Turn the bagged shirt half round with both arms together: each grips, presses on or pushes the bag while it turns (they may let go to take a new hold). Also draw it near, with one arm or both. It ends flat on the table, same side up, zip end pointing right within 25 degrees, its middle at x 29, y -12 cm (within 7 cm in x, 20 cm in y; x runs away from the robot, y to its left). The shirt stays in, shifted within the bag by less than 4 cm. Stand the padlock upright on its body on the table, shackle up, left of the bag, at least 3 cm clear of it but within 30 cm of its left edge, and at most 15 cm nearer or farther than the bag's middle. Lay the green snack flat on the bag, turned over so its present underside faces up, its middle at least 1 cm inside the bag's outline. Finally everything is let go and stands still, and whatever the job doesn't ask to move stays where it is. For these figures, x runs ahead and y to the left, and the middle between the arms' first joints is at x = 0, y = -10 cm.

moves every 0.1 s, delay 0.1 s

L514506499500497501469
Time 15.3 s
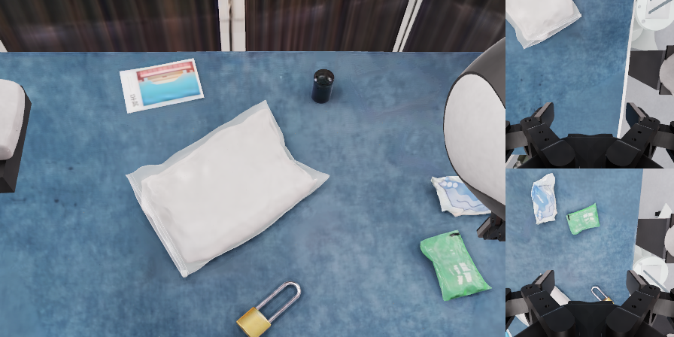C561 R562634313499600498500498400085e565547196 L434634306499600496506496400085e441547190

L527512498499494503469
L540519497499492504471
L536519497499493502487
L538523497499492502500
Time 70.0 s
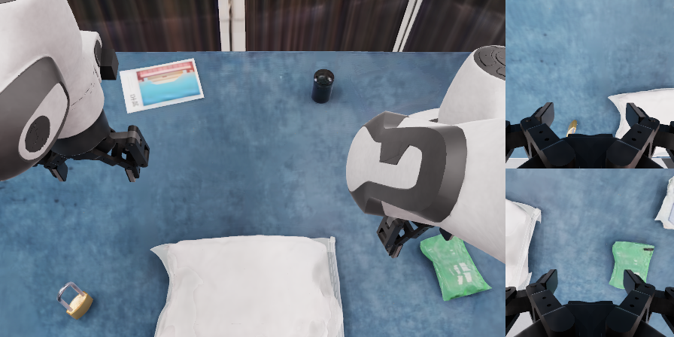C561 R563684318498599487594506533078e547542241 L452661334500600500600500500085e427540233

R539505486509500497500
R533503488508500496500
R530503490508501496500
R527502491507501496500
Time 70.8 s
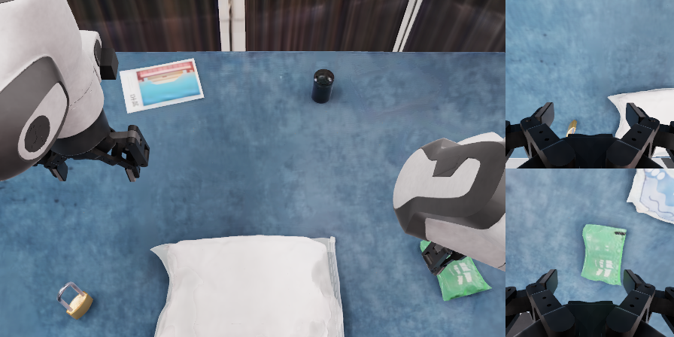C561 R576687314498600495593504538078e550541241 L452661334500600500600500500085e427540233

R518502493505502498500
R517502493505502498500
R515502494505503498500
R512501495504503498500
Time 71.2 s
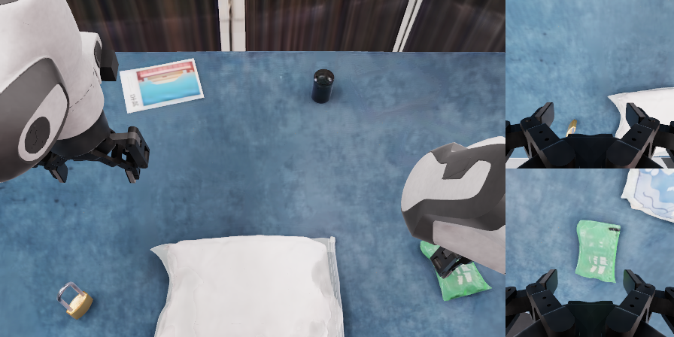C561 R578687314499600496592503539078e550541241 L452662333500600500600500500085e427540233

R510501495504503498500
R509501496504503498500
R509501496504503498500
R509501496504503498500
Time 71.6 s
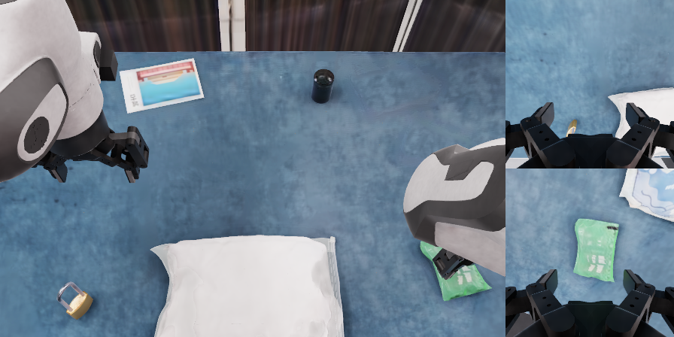C561 R579687313499600498592502538078e550541241 L452661333500600500600500500085e427540233

R507500496503503498500
R505499497
R502498498
R501498500
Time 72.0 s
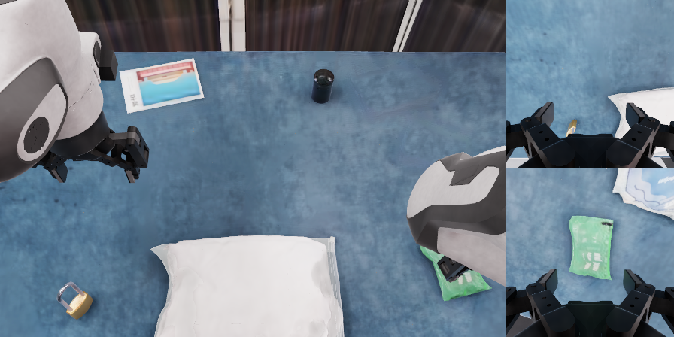C561 R581688312499600500593501536078e550541241 L452661333500600500600500500085e427540233

R501497500
R502497500
R502497500
R502498499
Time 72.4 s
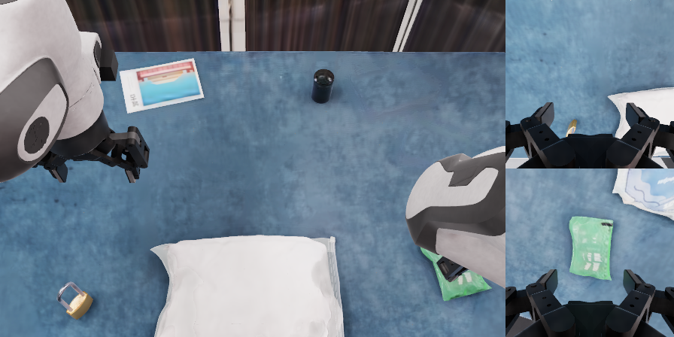C561 R581688313500600501593500536078e550541241 L452661333500600500600500500085e427540233

hold
hold
hold
hold
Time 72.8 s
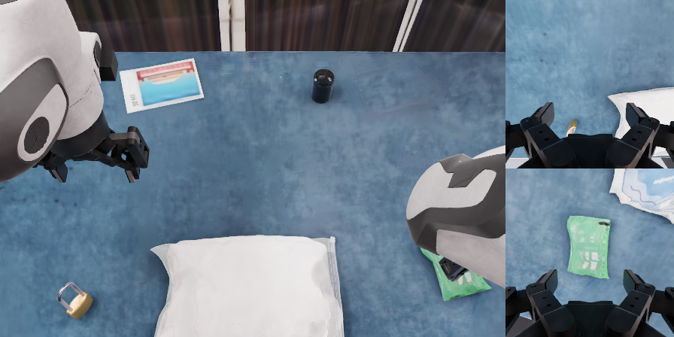C561 R582687312501600501593499536078e549541240 L452661333500600500600500500085e427540233

hold
hold
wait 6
R498513502500502501500
R497523502500504501500
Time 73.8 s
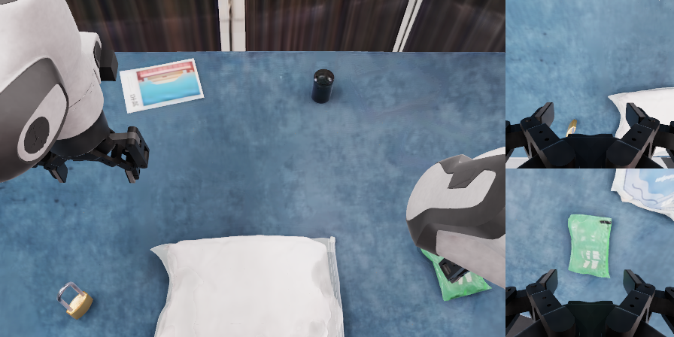C561 R581687312501600500593499536078e550541241 L452661333500600500600500500085e427540233

R497525503500504501500
R497531504500504502500
R496531506501503504500
R494530508502503506500
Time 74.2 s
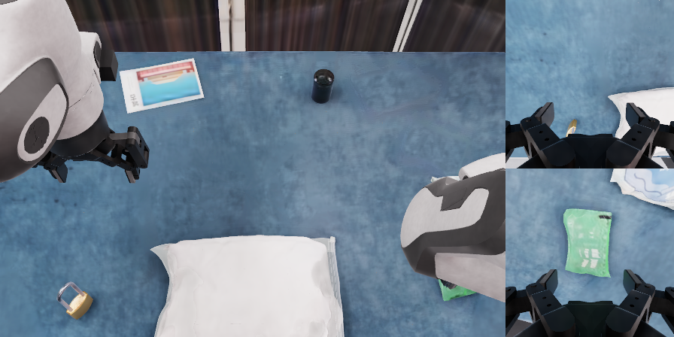C561 R582692311506600498594495534078e554541245 L452661333500600500600500500085e427540233

R491527509503503508500
R488523510504503509500
R489519511504503509500
R490516513503502508500
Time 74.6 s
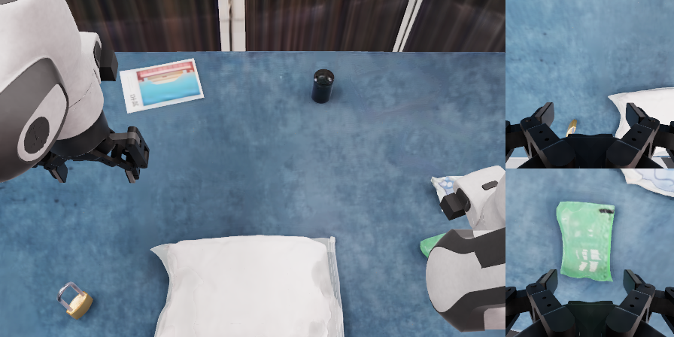C561 R583699309506600497594496533078e569542251 L452661333500600500600500500085e427540233

R490515513503502506500
R490515513503501505500
R490514512503501505500
R490512510502501506500
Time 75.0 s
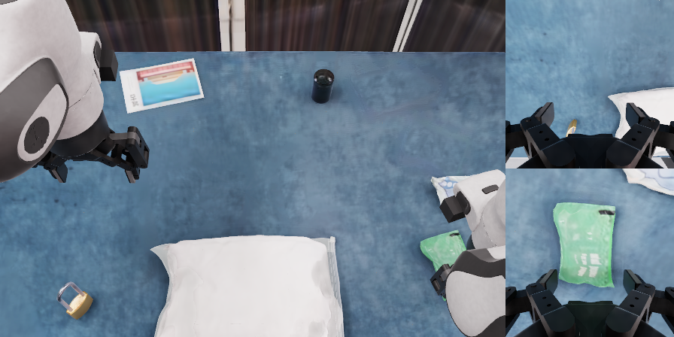C561 R583701310505600498594496533078e576543253 L452661333500600500600500500085e427540233

R491510510502501506500
R492509510502501505500
R493508510502501505500
R493508509502501505500
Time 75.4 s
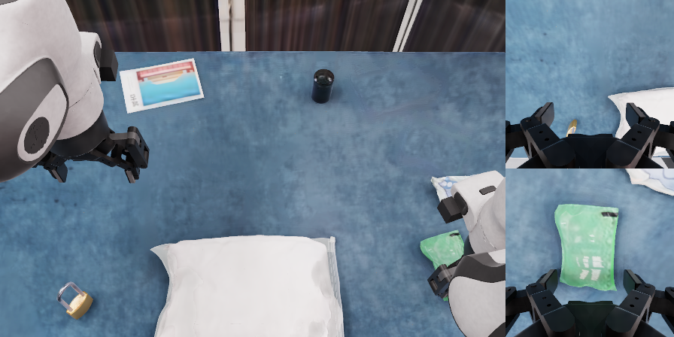C561 R582701311505600499594496533078e578544254 L452661333500600500600500500085e427540233

R492508507501501505500
R493508504500501504500
R494506501500501503500
R496504500
